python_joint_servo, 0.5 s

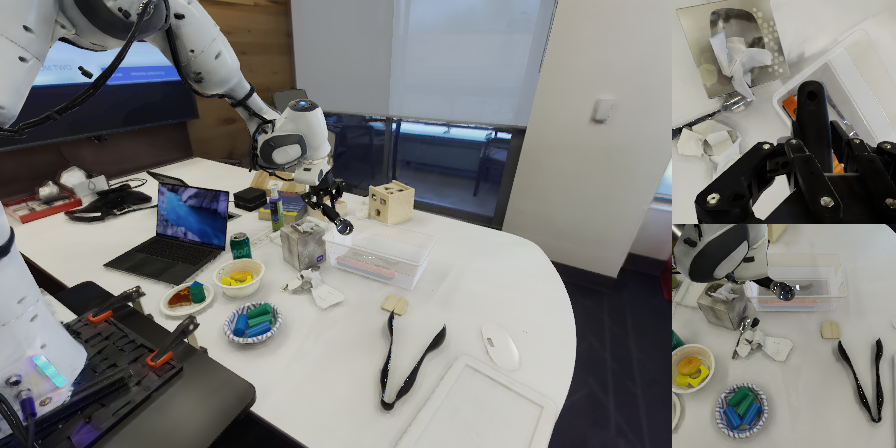R joints -1 39 -8 -105 35 161 85, 714 -110 230, 37 7 -93, 78 -57 26, 31. Camera -49 -614 642, 76 47 -45, 52 -85 -2
arm.servo_j([-0.015, 0.678, -0.139, -1.835, 0.619, 2.814, 1.482])
arm.gripper.move(0.031)

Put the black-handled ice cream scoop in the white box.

arm.servo_j([-0.277, 1.165, 0.112, -1.183, 0.503, 2.845, 0.894])
arm.gripper.move(0.000)
